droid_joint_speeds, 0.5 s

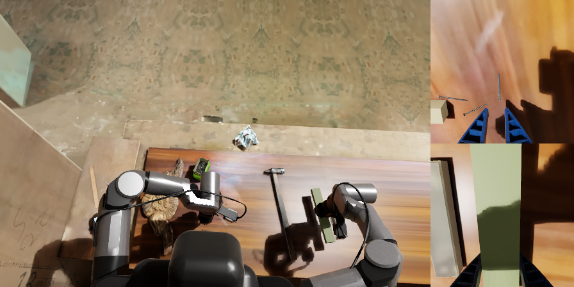R joints -70 -95 90 -85 75 -62 -96, 320 -485 110, -5 -1 -100, -17 99 0, 35. L joints -98 29 -91 -97 -87 -69 -73, 292 -13 101, -5 -1 -100, -96 26 5, 16. Camera 53 -37 1326, 41 1 -91, 6 -100 2

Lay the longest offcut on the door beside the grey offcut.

[0.12, 0.13, 0.04, 0.14, -0.05, 0.15, -0.08, 0.70, 0.14, -0.12, -0.14, 0.11, -0.16, 0.15, -0.07, 0.85]
